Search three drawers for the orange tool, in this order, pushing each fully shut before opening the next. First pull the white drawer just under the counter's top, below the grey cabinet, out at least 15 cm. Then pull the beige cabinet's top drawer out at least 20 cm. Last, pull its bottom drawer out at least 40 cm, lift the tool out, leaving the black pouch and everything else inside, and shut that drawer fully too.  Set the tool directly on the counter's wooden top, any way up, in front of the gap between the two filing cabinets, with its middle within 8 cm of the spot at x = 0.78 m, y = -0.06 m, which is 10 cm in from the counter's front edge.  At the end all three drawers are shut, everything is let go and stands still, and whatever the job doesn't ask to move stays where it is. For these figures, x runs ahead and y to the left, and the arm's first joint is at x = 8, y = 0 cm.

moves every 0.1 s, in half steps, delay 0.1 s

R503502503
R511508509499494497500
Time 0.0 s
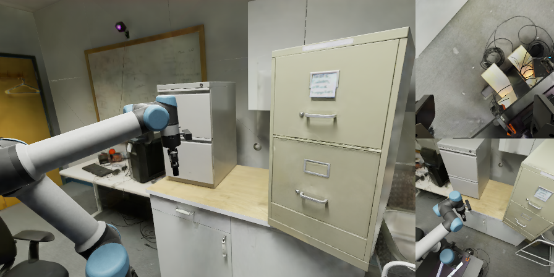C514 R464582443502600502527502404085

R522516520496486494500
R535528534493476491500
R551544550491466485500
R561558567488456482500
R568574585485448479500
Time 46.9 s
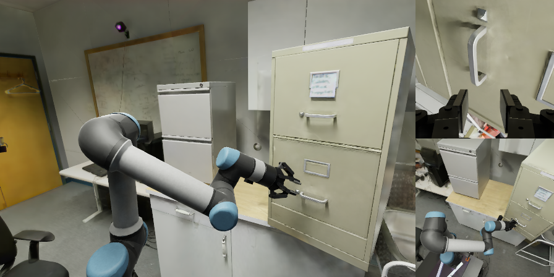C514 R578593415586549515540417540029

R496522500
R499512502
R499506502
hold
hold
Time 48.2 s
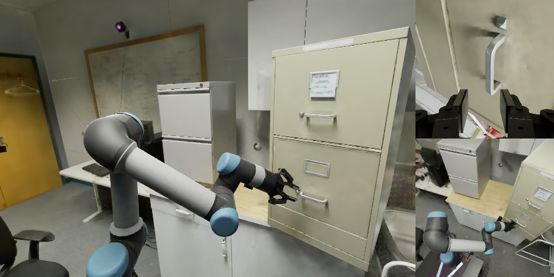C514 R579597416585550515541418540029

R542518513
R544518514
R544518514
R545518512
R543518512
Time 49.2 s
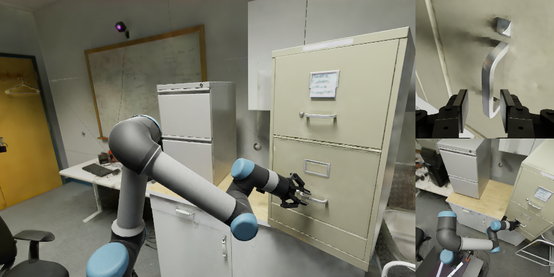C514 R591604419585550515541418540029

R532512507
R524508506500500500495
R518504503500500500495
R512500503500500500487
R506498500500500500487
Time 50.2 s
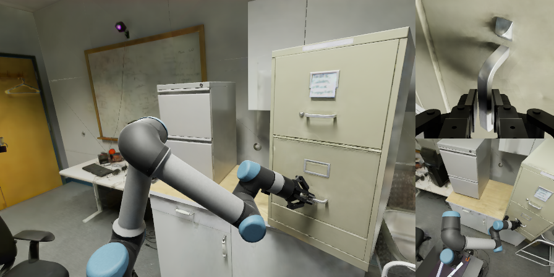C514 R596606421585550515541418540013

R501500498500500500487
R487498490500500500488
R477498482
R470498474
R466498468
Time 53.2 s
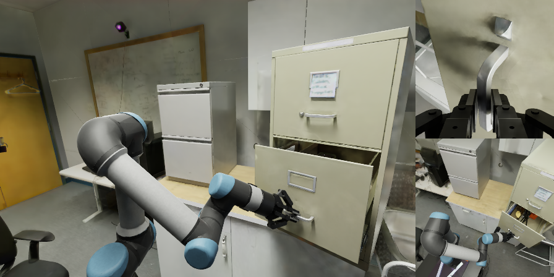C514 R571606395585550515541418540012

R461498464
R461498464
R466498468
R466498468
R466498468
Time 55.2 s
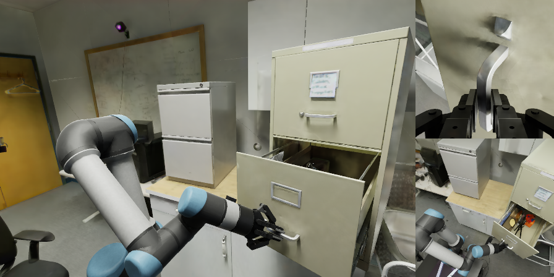C514 R550606375585550515541418540012

R468498469
R466498468
R465498466
R463498465
R463498465
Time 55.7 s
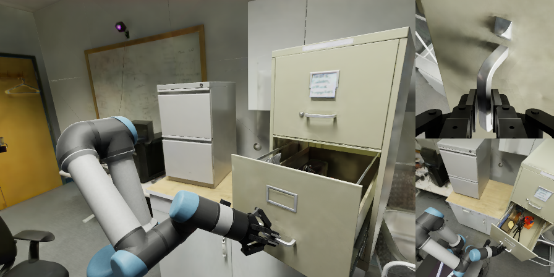C514 R546606371585550515541418540012

R461498464
R468498469
R468498469
R468498469
R466498468
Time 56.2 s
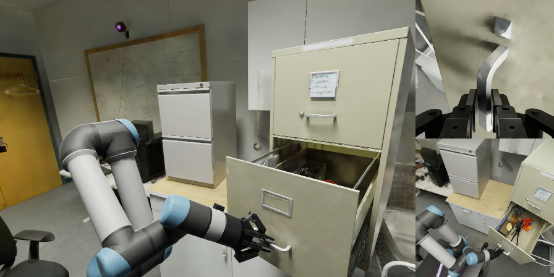C514 R541606366585550515541418540012

R464498467
R465498466
R463498465
R463498465
R469498472
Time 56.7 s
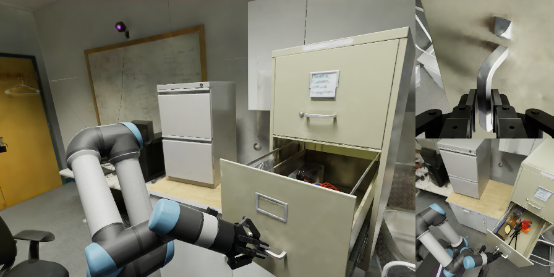C514 R536606361585550515541418540012

R469498472
R469498472
R468498469
R466498468
R464498467
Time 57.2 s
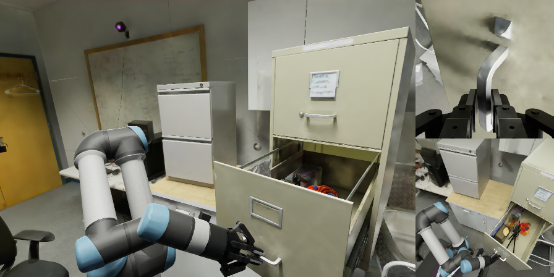C514 R530606355585550515541418540012

R465498466
R466498468
R469498472
R472498473
R473498476
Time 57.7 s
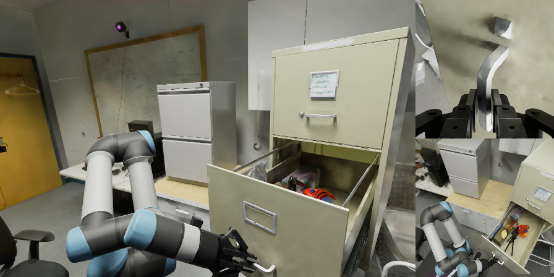C514 R526606351585550515541418540012

R475498477
R476498479
R478498480
R481498483
R483498484
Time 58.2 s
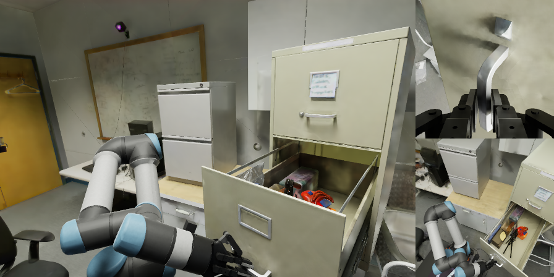C514 R522606347585550515541418540012

R484498487
R486498487
R487498490
R489498491
R490498492
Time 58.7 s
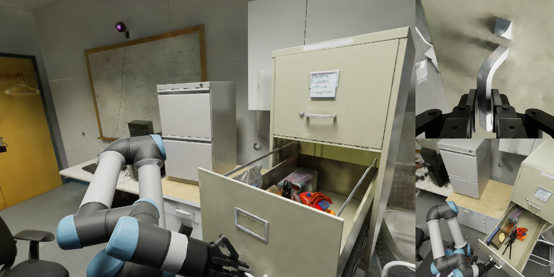C514 R520606345585550515541418540012

R490498492
R492498494
R492498494
R493498495
R493498495
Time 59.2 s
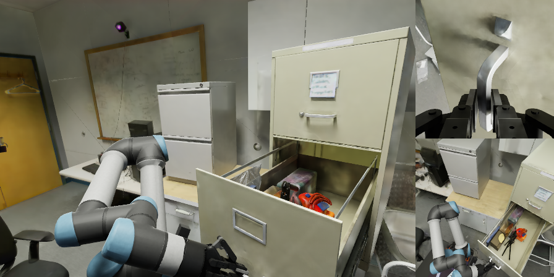C514 R519606343585550515541418540012

R493498495
R493498495
R493498495
R493498495
R493498495
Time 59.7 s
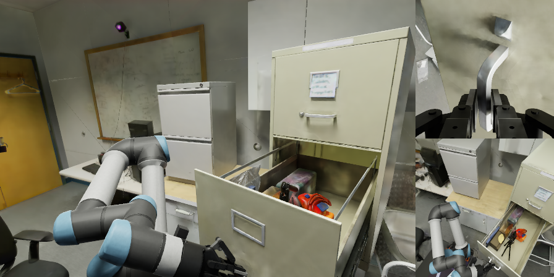C514 R518606343585550515541418540012

R493498495
R493498495
R495498496
R496498498
hold
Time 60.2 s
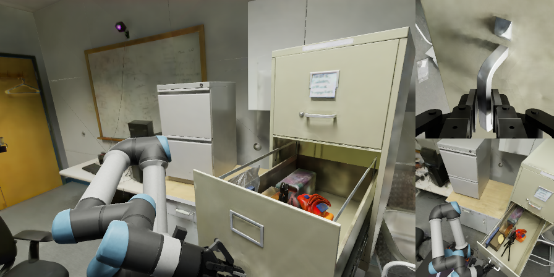C514 R517606342585550515541418540012

hold
hold
hold
R500498500498500499517
R500498500498500499517
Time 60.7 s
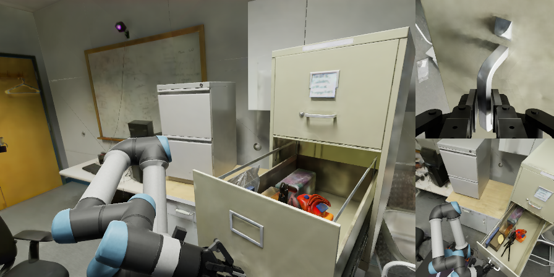C514 R517606342585550515541418540012

R500498500498500499517
R500498500498500499517
R500498500498500499511
hold
hold
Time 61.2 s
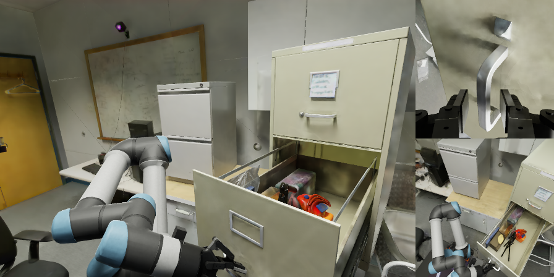C514 R517605342585550514541418541029

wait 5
R469482496
R439462490
R451418473492508499505
R470378457482516497505
R497348446473524497509
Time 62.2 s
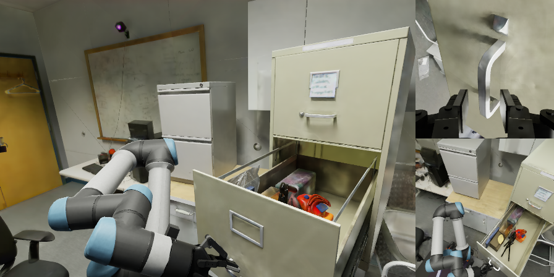C514 R512600339586550512541419541029

R514330436467530497509
R517364449473524497510
R522356448471526496510
R524350447471526496506
R529334456472524499511
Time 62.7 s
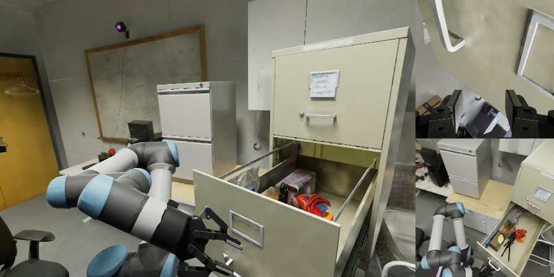C514 R513580331587549495546425547040

R534320466474520500507
R526356480480514500514
R527358513491504507514
R526360546500494511510
R527364585512482518516
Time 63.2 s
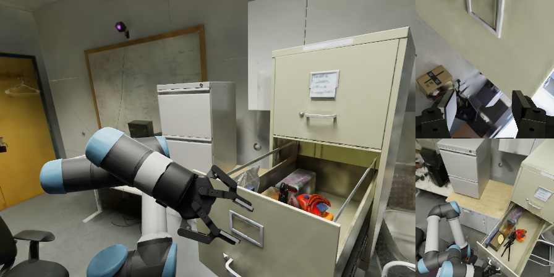C514 R518555328585549482551431552056

R528368618520472524509
R520402602519474521514
R518408616523470523514
R516410626526466526508
R518404642531460528513
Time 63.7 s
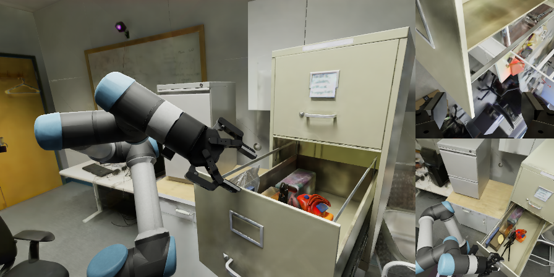C514 R521539342582558496551431552068

R519398656534458532508
R515420624527466524513
R514418627527466524513
R514416632529464525508
R512434605522472520507
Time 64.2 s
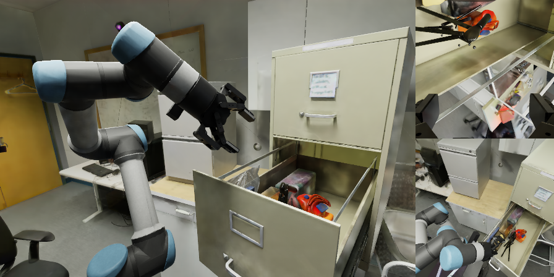C514 R524526362571567521550430551081

R508452575515480515500
R503472545509488510500
R501486522504494506500
R500494511
R500496504
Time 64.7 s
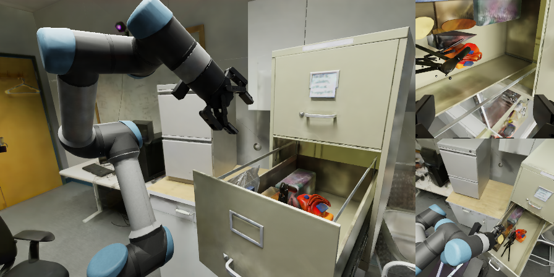C514 R525519373564570533550430551085

hold
hold
hold
hold
hold
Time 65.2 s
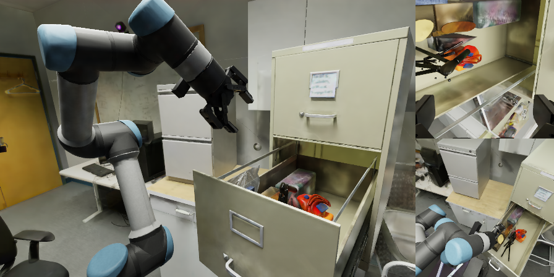C514 R525518373563570534551430551085

hold
R506508496501500503500
R523524486501498513500
R551550476499496528500
R589584468497492544500
R631620468490490559500
R673658480482488568500
R709696504472488573500
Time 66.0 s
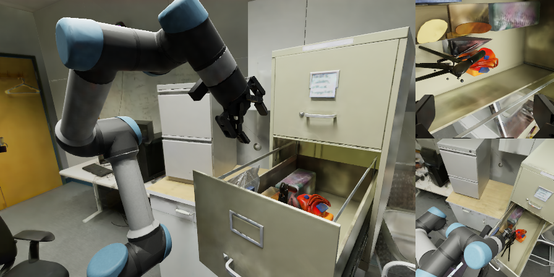C514 R535527370549580535560440553085

R671660511474490556500
R685682541466490555500
R692698570461488551500
R651658564467490538500
R656674588461490536500
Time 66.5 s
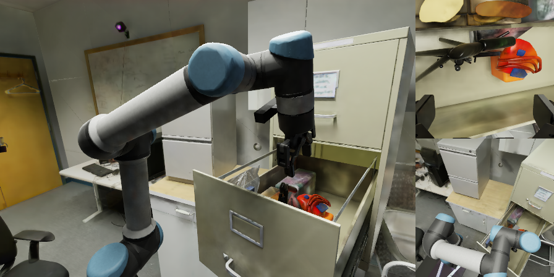C514 R562554372519595523572471563085

R646674603459490530500
R634668609461490527500
R609640596465492520500
R573598570477494512500
R544558545486496507500
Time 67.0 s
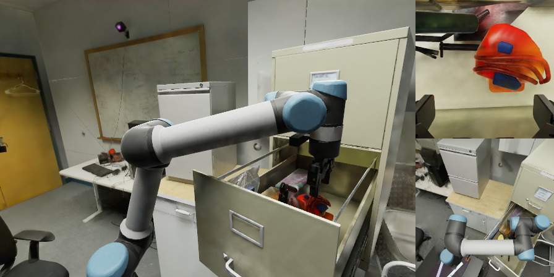C514 R584580387501600503571497570085

R522530525492498503500
R512514514
R506508507
R505504504
R504502502
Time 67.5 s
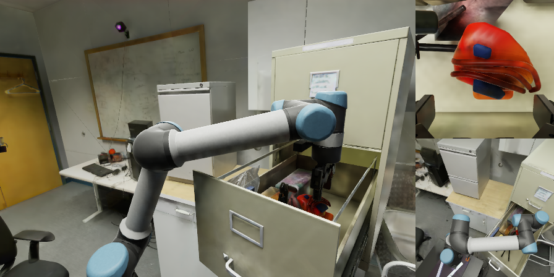C514 R587584390500600500571500571085

hold
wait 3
R503510497
R509520495
R514532493
R517540490
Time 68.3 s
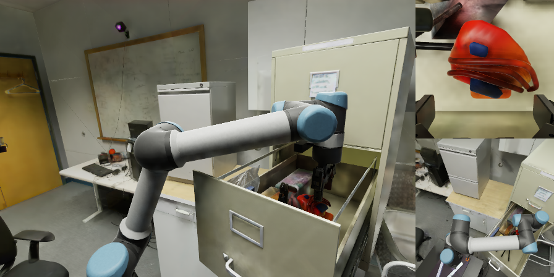C514 R588585390500600500571500571085

R518544488500502500500
R519546486
R519548486
R519546486498500499500
R514538488
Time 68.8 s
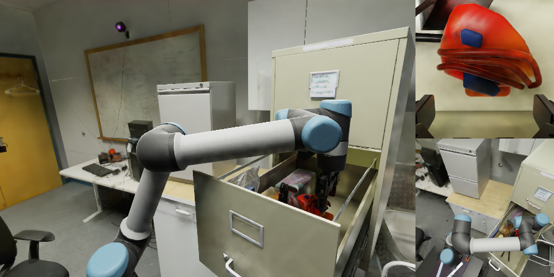C514 R591591389501600500571500570085

R510536491
R505536493
R502536494
R502536494
R502536496
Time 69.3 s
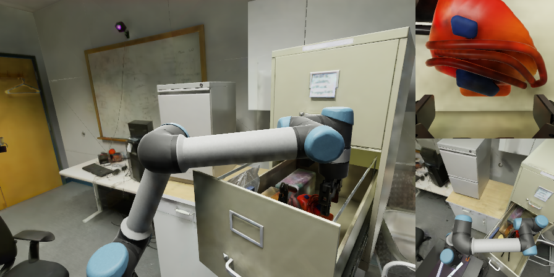C514 R593596388501600499571500571085

R500534496
R500530496
R500528496
R500526496
R500524496
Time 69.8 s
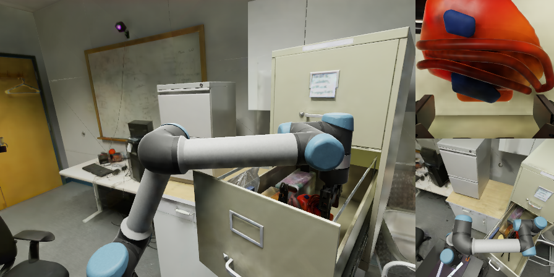C514 R593600387501600499571500571085

R500522496
R500520496
R499518497
R499518497
R499516497
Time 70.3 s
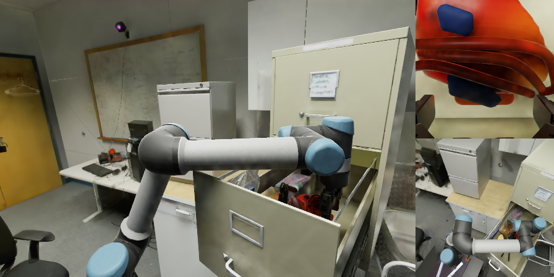C514 R594602387501600499571500571085

R497516497
R497514497
R497514497
R497514497
R499514497
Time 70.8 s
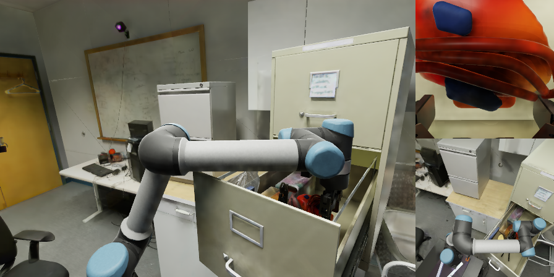C514 R594604387501600499571500571085

R499514497
R499514497
R499514497
R497514497
R497512497
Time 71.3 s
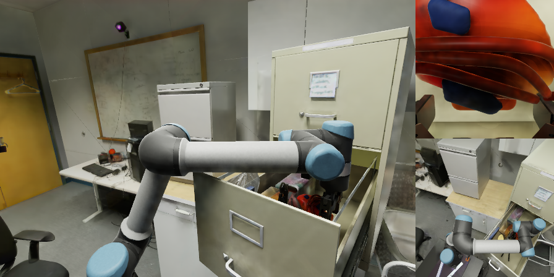C514 R594605387501600499571500571085

R497510497
R497508497
R497506497
R499506497
R499504497
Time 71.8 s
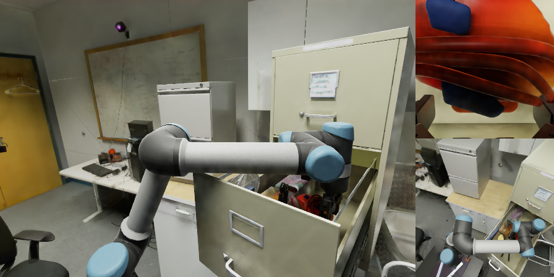C514 R594606387501600499571500571085

hold
hold
hold
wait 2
R500498500500502500460
R500498500500502500460
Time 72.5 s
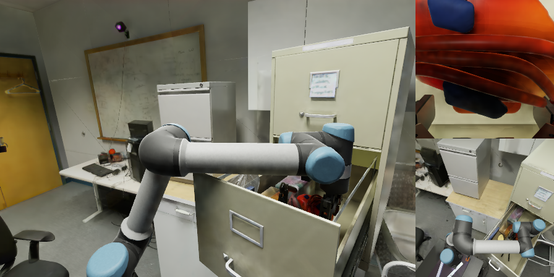C514 R593607387501600499571500571085

R500498500500502500460
hold
R500498500500500500460
R500498500500500500460
R500500500500500500460
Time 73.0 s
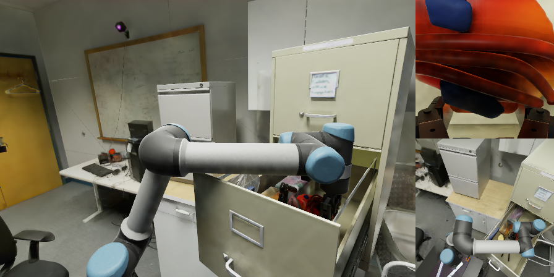C514 R593607387501600499571500570053

R500500500500500500460
R500500500500500500460
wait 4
R500484500
R500470500
R500440500
R500414500
